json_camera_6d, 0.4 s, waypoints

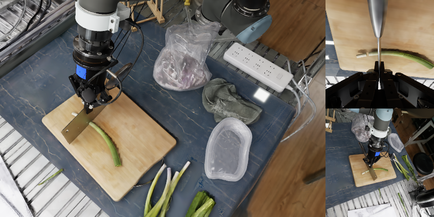R -203 -1 757, -24 70 67, 82 52 -25, 3. Camera 754, 4 -49 -87
{"arm": {"position": [-0.203, -0.001, 0.757], "rotation": [0.526, -0.486, 0.698, 0.817, 0.518, -0.255], "gripper": 0.003}}

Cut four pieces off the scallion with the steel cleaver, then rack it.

{"arm": {"position": [-0.204, 0.002, 0.762], "rotation": [0.527, -0.486, 0.697, 0.816, 0.518, -0.256], "gripper": 0.000}}
